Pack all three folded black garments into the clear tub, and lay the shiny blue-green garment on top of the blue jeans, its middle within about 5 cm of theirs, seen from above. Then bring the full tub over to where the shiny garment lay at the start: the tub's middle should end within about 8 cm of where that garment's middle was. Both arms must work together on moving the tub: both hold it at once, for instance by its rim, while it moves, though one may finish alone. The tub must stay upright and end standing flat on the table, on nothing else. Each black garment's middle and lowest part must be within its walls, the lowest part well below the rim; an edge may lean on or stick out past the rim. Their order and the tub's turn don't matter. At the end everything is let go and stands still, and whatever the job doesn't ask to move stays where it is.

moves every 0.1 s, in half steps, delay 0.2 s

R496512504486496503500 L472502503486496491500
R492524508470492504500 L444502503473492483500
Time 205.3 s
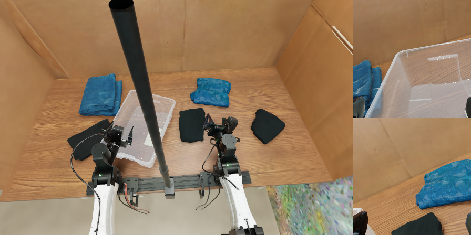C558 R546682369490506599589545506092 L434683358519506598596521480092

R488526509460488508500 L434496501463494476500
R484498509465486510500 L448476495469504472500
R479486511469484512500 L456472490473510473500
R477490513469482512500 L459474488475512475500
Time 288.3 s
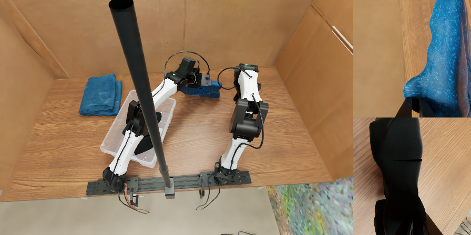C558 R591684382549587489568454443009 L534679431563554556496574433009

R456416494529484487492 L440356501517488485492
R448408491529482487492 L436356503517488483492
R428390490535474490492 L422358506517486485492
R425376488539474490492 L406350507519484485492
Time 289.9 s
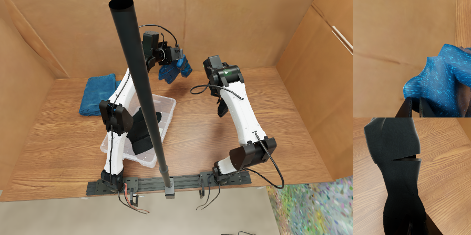C558 R554649379545576547588473461009 L490643444552540576516582445009

R446472489515490513492 L417466484502500502492
R446476489513490513492 L419470484
R446478489513490515492 L419470486502500502492
R444478489511490515492 L417466488504500502492
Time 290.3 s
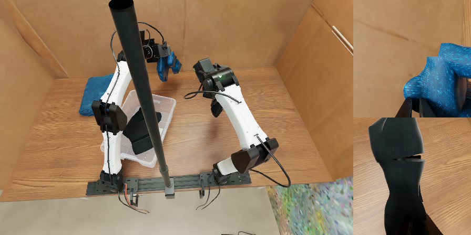C558 R544648378538575554592477467009 L475642446548541577517582446009

R442478489509488516492 L419466488506500500492
R440480489507488518492 L419460488508500500492
R438484489505488518492 L419460488508500500492
R436488491501488516492 L423462486508500500492
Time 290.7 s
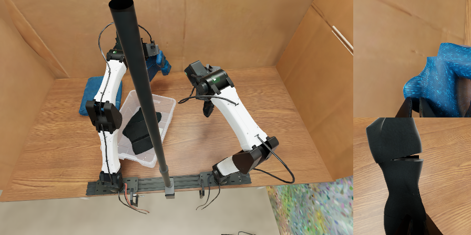C558 R535647377530575559595483475009 L460643449544542579518582446009

R434490493499488516492 L425464488508500502492
R432494495499486516492 L424466490510500503492
R432496493497486514492 L424468492510500503492
R432494493497486514492 L422472494512500501492
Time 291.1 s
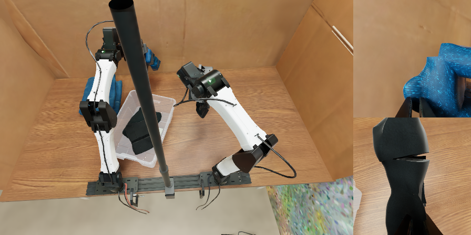C558 R527646375522577560597487481009 L447643451541542581519583448009

R430494492497486514492 L422476498512500503492
R434496493497486514492 L426488500510500503492
R424496490497484514492 L428502500506500502492
R412494490497482516492 L430510506506500502492
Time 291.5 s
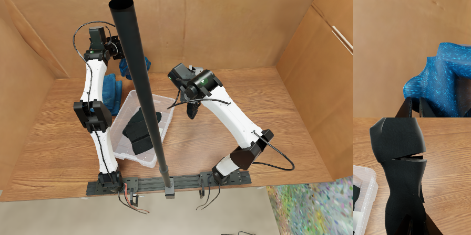C558 R517646374513578561599491490009 L433641452537538585519586453009

R402494489495480516492 L427524508502500502492
R400496489495480516492 L427534512502500502492
R398496489495480516492 L425536514504500502492
R398494489497480516492 L425530512504500502492
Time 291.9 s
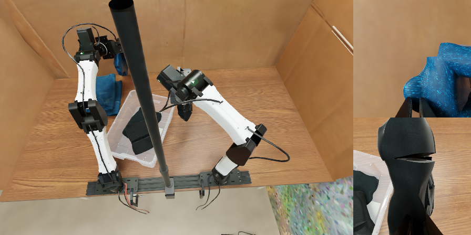C558 R505647372504580560600495501009 L419641454533535588519589458009

R398492489497480516492 L427534508504500502492
R401492487497480514492 L427538510504500502492
R399494487499480514492 L427538510506500504492
R399494487501480516492 L427542510504500502492
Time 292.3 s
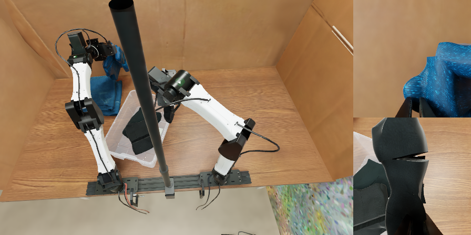C558 R490647371494581558599499513009 L405645457528532590519591462009

R399494487501480514492 L425546510504498502492
R401494485501480512492 L427544512506498504492
R399496485499478510492 L427536510510498505492
R399498485500476508492 L427532510510498507492
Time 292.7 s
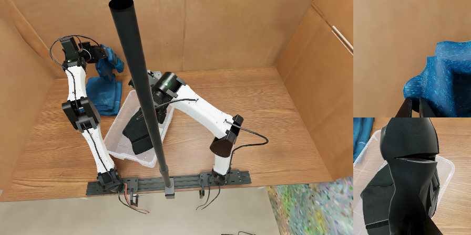C558 R473647369483580557597504524009 L390651460523528593517593468009

R401506485500474506492 L425534508510498505492
R403514485502474504492 L423536510508498504492
R413534486500472498492 L430542498502498502492
R423548486498472492492 L437550487494496502492
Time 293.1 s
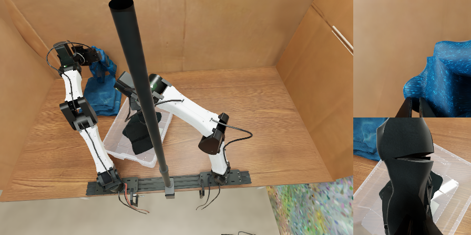C558 R458649367475580555594506534009 L377655462519522596514596475009

R443566487497472484492 L466560462484498497492
R457578488495472480492 L491574445476500493492
R475588489495474478492 L518578429473502489492
R485600489493474474492 L532578422469504486492
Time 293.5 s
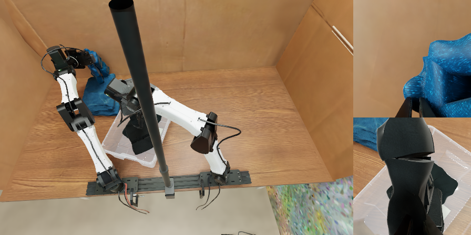C558 R450656366473581552590502543009 L369659459515522596514596475009

R489604485491474474492 L536580422469504486492
R487600483491476476492 L534576420471502488492
R483600479491476476492 L532562416473502489492
R481604473489474475492 L530544413476502491492
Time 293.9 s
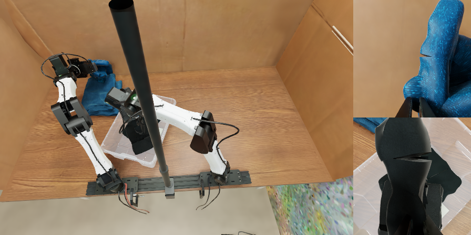C558 R449670366478585548585492552009 L373670449518535592519591462009

R478610463485474473492 L532552414475502489492
R476616457483474473492 L534560414473502489492
R472614451483474473492 L534566414471502488492
R473614445481474473492 L534570416473500489492
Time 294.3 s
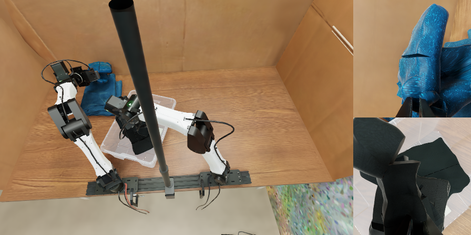C558 R447681364482588544578485561009 L377676438520544588522585452008

R479614449480476469492 L532570420473500489492
R484610455476478465492 L530568421475500489492
R494590470479484471492 L519544441482500493492
R503590474476488465492 L517542445484498495492
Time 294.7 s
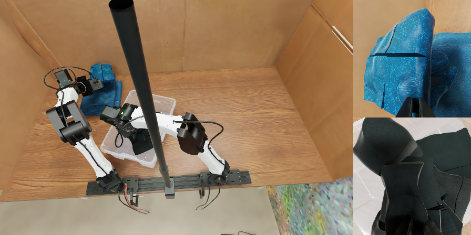C558 R441692358487591540568479570009 L383688426524556580527575440008

R513590477472490459492 L519540447484500495492
R513596479470492456492 L523542445484500493492
R515594479474494465492 L518532455488500495492
R517588479475496473540 L520536457488500495492
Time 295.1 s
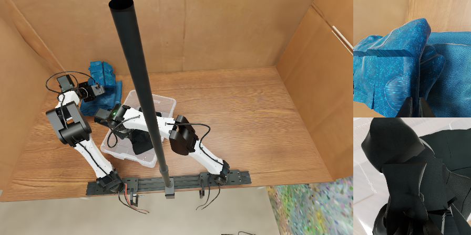C558 R439694357496593536562474574009 L384693421524560577528571436008

R519580477477498477540 L520538459488502495492
R521580481479500477528 L520540459488502495492
R519568487485502481500 L520540461488502495492
R517560489487502485500 L522540463490502495492
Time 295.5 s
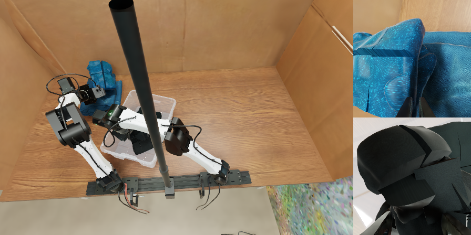C558 R439698355501595531559474577049 L384695418524561575529570434008

R516558491487502485500 L522540463490502495492
R514556491487502485500 L522542463488500493492
R508536494490502491500 L520542463488500493492
R502508500 L518534467490500495492
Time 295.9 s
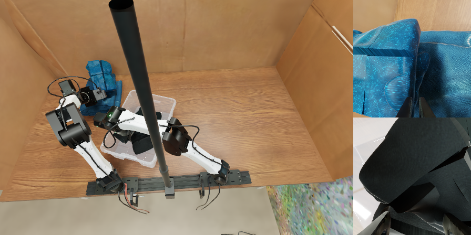C558 R441705354507596527557474578050 L385698416524562575529569434008

R500496500 L516528471490500495492
L516524471490500495492
R500496500 L515524473490500495492
R500496500 L515522473492502496492
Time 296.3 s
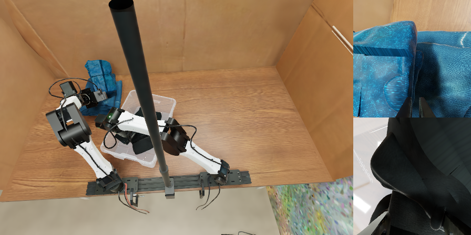C558 R441706354508596525558475578050 L386699416524562574529569433008

L517522473492502494492
R500496500 L513514479494502496492
L509504486
R500496500 L504494494
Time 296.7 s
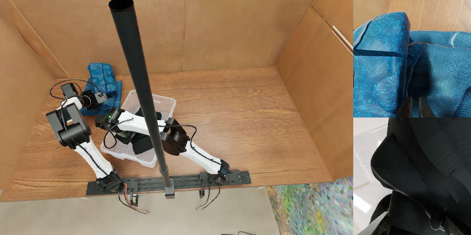C558 R441706354508596525558475578050 L387703413525565572530565431008

R500496500 L502494496
L502496498
hold
hold
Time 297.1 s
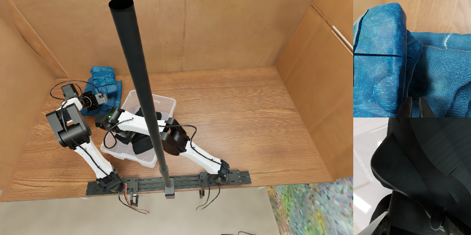C558 R441706354508596525558475578050 L387702412525565572530566431008

hold
hold
hold
hold
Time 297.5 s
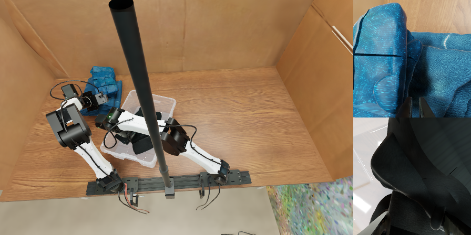C558 R441706354508596525558475578050 L387702412526565572530565431008

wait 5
L482500497
L462500492
R498476500505508512500 L446498489
R498456500511518525500 L434496495
R496430500514530533500 L432498501
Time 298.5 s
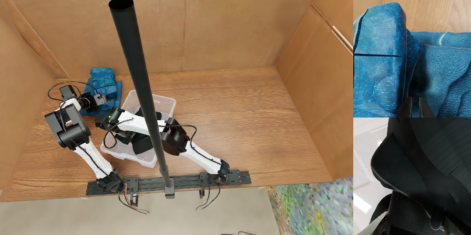C558 R442706354508596525558475578050 L386702410527565571531564430008

R494406502516538535500 L434508501
R492398504516542535500 L434514501
R498400508518546535500 L430514500
R511408517518550531510 L446512505500500504534
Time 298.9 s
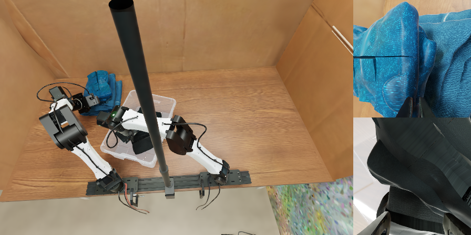C558 R443697354499596528573481566050 L376700407527564572531565431008

R523412521519552529510 L464512508500500504534
R545432526517552523505 L481512513500500504522
R563454529515554515500 L487516513
R576476536512552509500 L494492498493490490500
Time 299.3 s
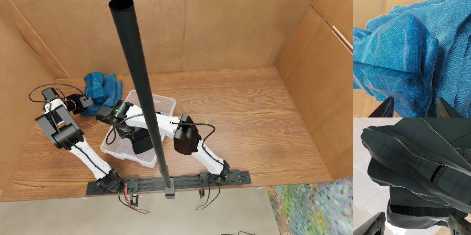C558 R446687354495594533588488546060 L371700406526564572530566431041

R576488542512550507500 L501466482489480481500
R552488535512536507500 L499462484491480482500
R548486535515534511500 L505440478493474482519
R556488535517536513500 L516430467491468478519
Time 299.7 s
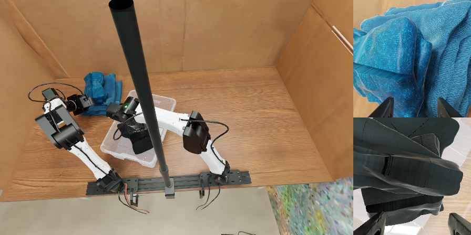C558 R460687358504594534597488523060 L372700404529566570537559429041

R574488540519542513500 L534440458487464473509
R578486544521544517500 L547458450484462469500
R576488544523544517500 L555486449480462467500
R578490542521544517500 L559502449478462467500
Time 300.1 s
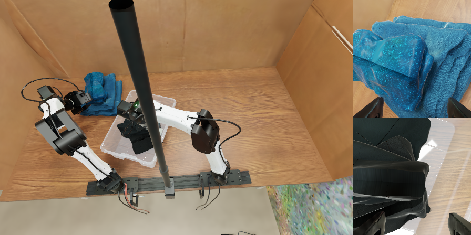C558 R469688361506593536599491506060 L376689399527565571550554432059

R578492542521546517500 L564506453480464467500
R578492542521546517500 L564502455480464469500
R550488533519532511500 L562500457481464471500
R523486523516518507500 L560498457481464471500
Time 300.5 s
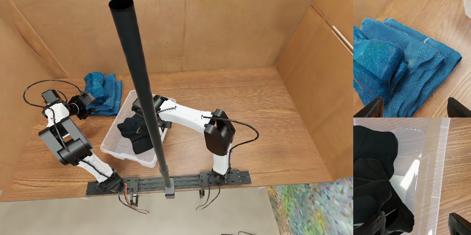C558 R482689365507592540599500483060 L386688390527567570568538438059

R503486518514508503500 L560502457481464471500
R501488516512504501500 L560504457479464471500
R499486516512504501500 L560506455479464471500
R499486516512502501500 L560508453479464471500
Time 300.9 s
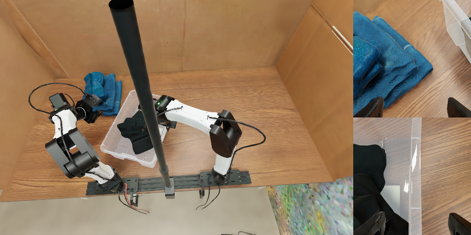C558 R487689367508591541596504474060 L399686382527568569582521447059

R499488514510502501500 L538510468483470479500
R500490508508500500500 L533510472483472479500
R500492504 L531514472483474481500
R500496502 L536514468483476481500
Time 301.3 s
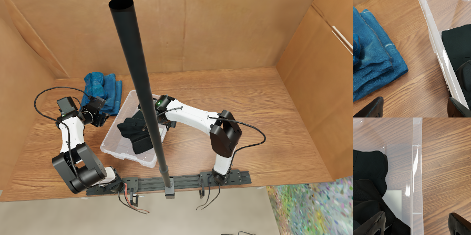C558 R487688369508589545596505473060 L407685376527568568590508457059

L521510479487480487500
L517510483489482489500
R498502498 L517514485488482491500
L517514483488484491500
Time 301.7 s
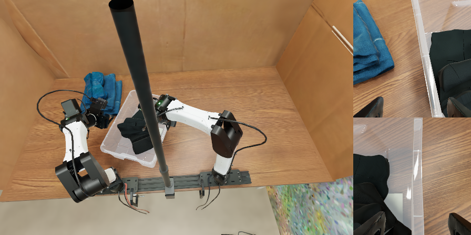C558 R487687369508588547596506472060 L412685372527569567593500463059

L513512485488484493500
L511514485488486493500
L513514487490486493500
L511514487490488493500
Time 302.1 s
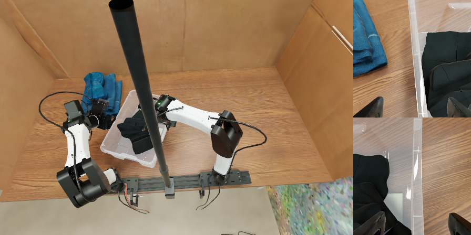C558 R487687369508588547596506472060 L415685370527569567594494467059

L509514486490488495500
L505514490492490498500
L500514494492492500500
L498514496492494502500
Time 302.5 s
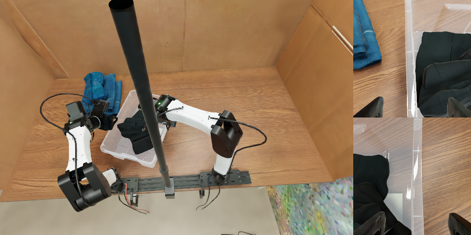C558 R487687369508588547596506472060 L417685369527570566595491470059

L498514498494494502500
L496514498494494502500
L496514498494494502500
L496510498496496502500
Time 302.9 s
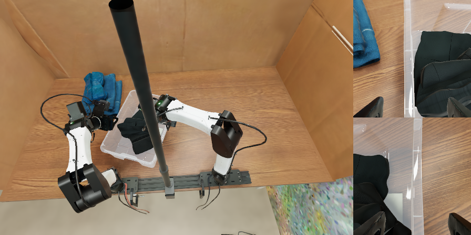C558 R487687369508588547596506472060 L418685368527570566595489472059

L498506500
L498504500
hold
hold
